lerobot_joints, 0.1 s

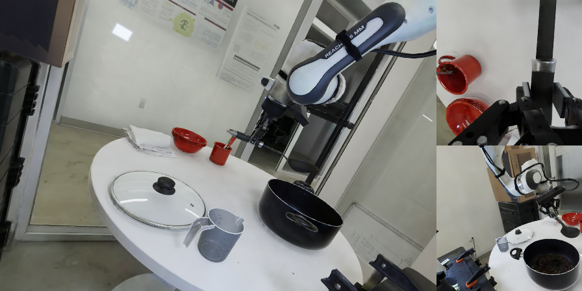R joints -22 36 8 -110 -29 164 -37, 679 -150 202, 30 -14 -94, -70 63 -32, 26. Camera 126 463 338, 73 -64 -24, -53 -76 38
{"j1.pos": -21.6, "j2.pos": 36.3, "j3.pos": 8.2, "j4.pos": -110.5, "j5.pos": -29.2, "j6.pos": 164.1, "j7.pos": -37.4, "grip.pos": 31}

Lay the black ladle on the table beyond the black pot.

{"j1.pos": -22.8, "j2.pos": 53.6, "j3.pos": 11.8, "j4.pos": -90.0, "j5.pos": -31.7, "j6.pos": 158.9, "j7.pos": -53.6, "grip.pos": 0}
